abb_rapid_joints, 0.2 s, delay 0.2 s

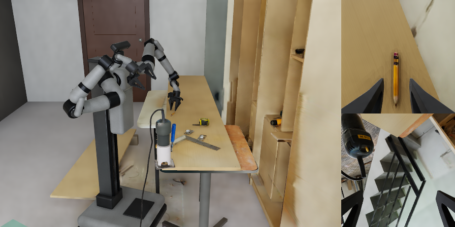R joints 42 77 126 -137 31 -37 -91, 283 -245 396, 77 4 -64, 29 87 40, 89. L joints -15 120 -54 -113 13 -38 -40, 192 383 37, -3 -48 -88, -100 5 1, 31. Camera 908 -1659 795, -32 88 -34, 94 34 0
T_ROB_R: MoveAbsJ [42.3,76.7,125.7,-136.8,31.4,-36.8,-90.8], vmax, fine, tool0;
T_ROB_R: g_MoveTo 89.2;
T_ROB_L: MoveAbsJ [-15.4,120.2,-53.6,-113.1,13.3,-38.5,-39.5], vmax, fine, tool0;
T_ROB_L: g_MoveTo 31.2;

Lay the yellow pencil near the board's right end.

T_ROB_R: g_MoveTo 89.1;
T_ROB_L: MoveAbsJ [-14.6,118.8,-53.5,-112.8,11.7,-37.6,-38.2], vmax, fine, tool0;
T_ROB_L: g_MoveTo 31.7;
